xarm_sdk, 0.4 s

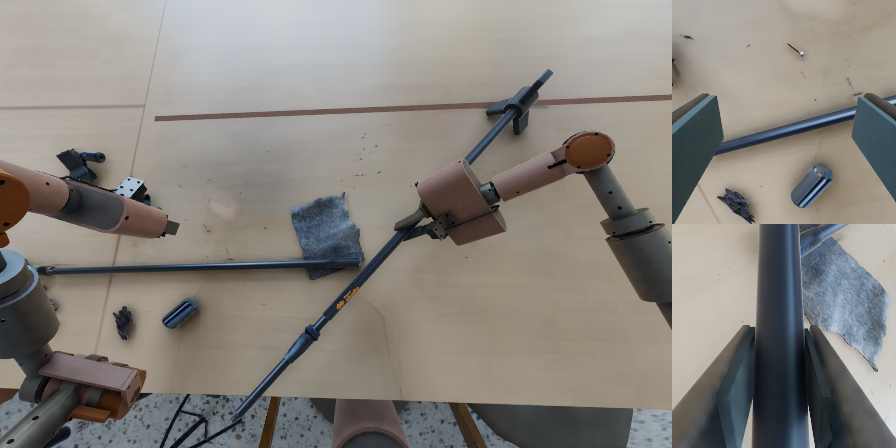R 472 -62 70, -23 71 -67, 61 64 47, 20. L 465 392 154, 7 3 -100, -27 -96 -5, 60. Camera 354 51 613, 23 4 -97, 1 -100 -4
right.set_servo_cartesian([471.5, -61.8, 70.2, 145.1, -35.4, 158.1])
right.set_gripper_position(222)
left.set_servo_cartesian([464.9, 391.6, 154.4, -177.1, -3.3, -15.6])
left.set_gripper_position(653)

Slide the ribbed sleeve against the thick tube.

right.set_servo_cartesian([510.6, -24.7, 79.4, 144.6, -36.9, 150.4])
right.set_gripper_position(6)
left.set_servo_cartesian([468.2, 362.9, 181.0, -172.7, -2.5, -34.3])
left.set_gripper_position(652)
